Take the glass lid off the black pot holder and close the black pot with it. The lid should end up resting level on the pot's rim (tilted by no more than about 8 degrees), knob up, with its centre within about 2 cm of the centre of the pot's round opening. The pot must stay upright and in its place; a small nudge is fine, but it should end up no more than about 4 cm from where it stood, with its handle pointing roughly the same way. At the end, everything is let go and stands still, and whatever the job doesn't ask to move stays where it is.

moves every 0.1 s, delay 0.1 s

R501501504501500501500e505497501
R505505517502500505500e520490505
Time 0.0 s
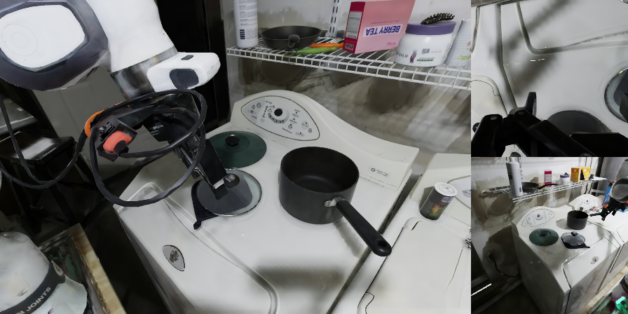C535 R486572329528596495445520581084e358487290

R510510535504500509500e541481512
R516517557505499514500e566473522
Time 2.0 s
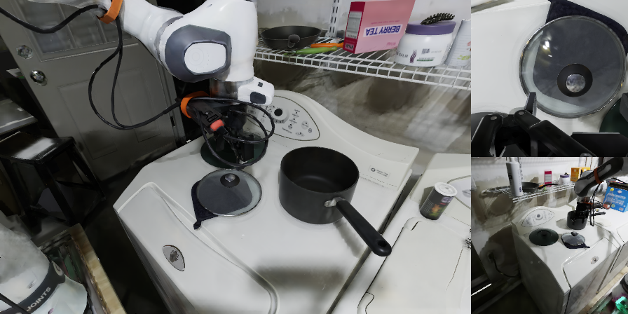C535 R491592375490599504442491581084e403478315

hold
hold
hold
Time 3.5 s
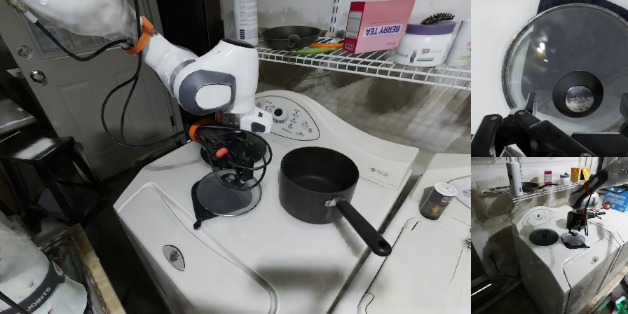C535 R490612379488599502443492582084e413481324

R498509501
R498505501
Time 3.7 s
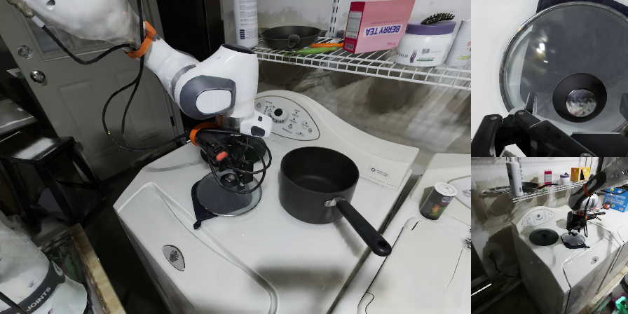C535 R490614379488599502444492582084e414482325

R498503501
R497502501
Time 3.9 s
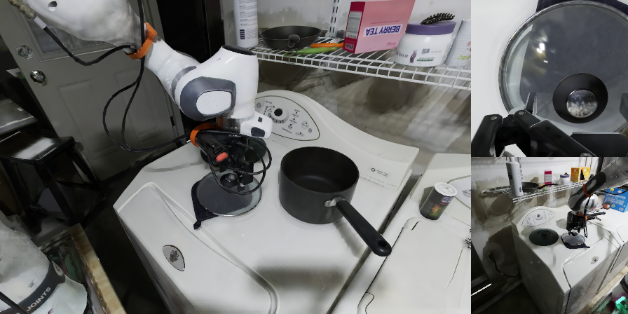C535 R490614379488599502444492582084e414482326

R497502501502498498460
R497502500501498499460
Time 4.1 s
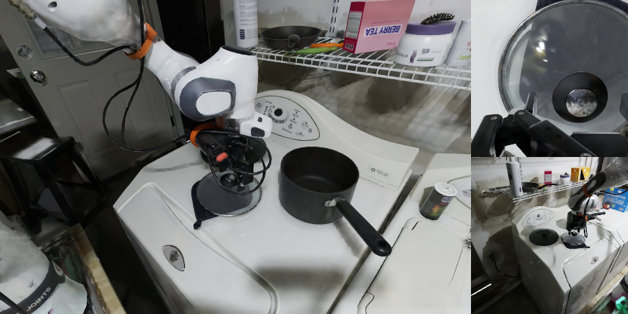C535 R490614380489599502443492582080e414482326

R497501499501499499460
R499499498501499500460
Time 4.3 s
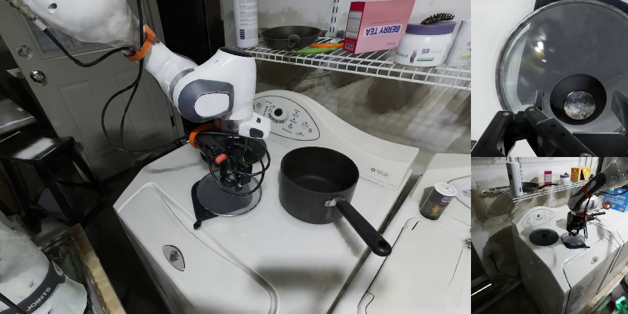C535 R490615380490599503443492582065e414482326

R499498498501499500460
R499498498500500500460
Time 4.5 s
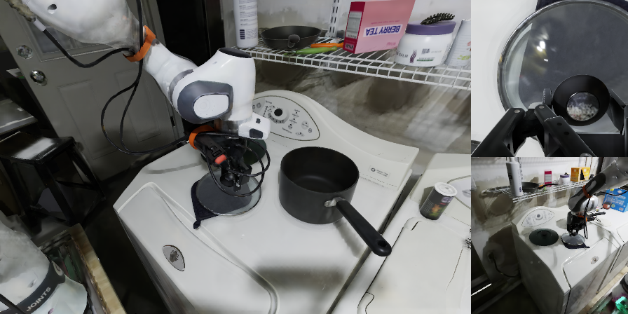C535 R490615380490599503442492581055e414482326

R499498498500500500460
R499498498500500500460
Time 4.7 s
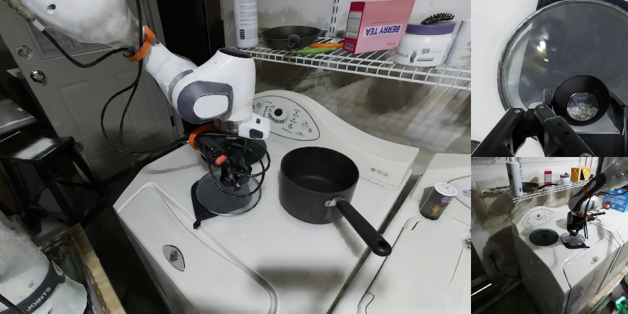C535 R489615380490599503442491581055e413482325

R499498499
R499498499
